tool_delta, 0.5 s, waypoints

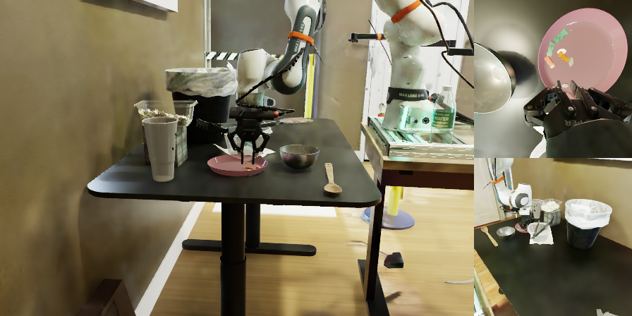R 35 371 1323, -2 100 -4, -100 -2 6, 31. Camera 388, 0 27 96, 100 0 0

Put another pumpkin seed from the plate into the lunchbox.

R500500504501500501490
